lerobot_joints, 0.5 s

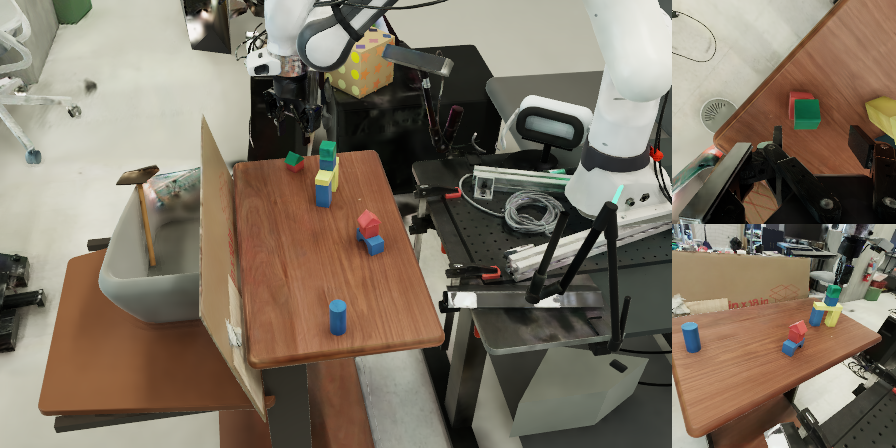R joints -25 35 8 -100 -7 135 -61, 633 -210 94, -1 0 -100, -73 68 0, 65. Camera 679 1067 913, -8 -76 -64, -99 11 0
{"j1.pos": -25.2, "j2.pos": 34.5, "j3.pos": 7.7, "j4.pos": -99.6, "j5.pos": -6.6, "j6.pos": 134.5, "j7.pos": -61.4, "grip.pos": 74}

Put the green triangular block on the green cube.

{"j1.pos": -24.4, "j2.pos": 39.8, "j3.pos": 6.6, "j4.pos": -98.8, "j5.pos": -7.6, "j6.pos": 139.4, "j7.pos": -60.7, "grip.pos": 74}
